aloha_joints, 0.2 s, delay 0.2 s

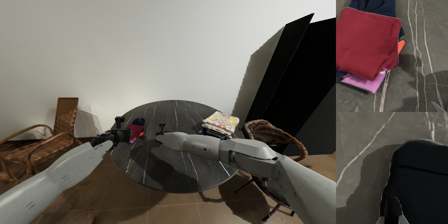R joints -74 -12 95 69 -110 -11 -55, 781 111 42, 77 4 -64, 6 -100 1, 10. L joints 24 63 -27 -118 89 32 -45, 642 324 197, 87 -1 -49, 0 -100 1, 50. Torso joints -415. Base. Camera 149 62 608, 88 1 -47, 1 -100 -1
[0.421, 1.097, -0.473, -2.056, 1.549, 0.567, -0.789, 0.55, -1.293, -0.204, 1.653, 1.199, -1.923, -0.192, -0.964, 0.11, -0.415, 0.000, 0.000, 0.000]

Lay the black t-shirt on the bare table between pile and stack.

[0.428, 1.106, -0.481, -2.056, 1.554, 0.564, -0.790, 0.55, -1.272, -0.187, 1.624, 1.181, -1.902, -0.187, -0.961, 0.49, -0.415, 0.000, 0.000, -0.001]
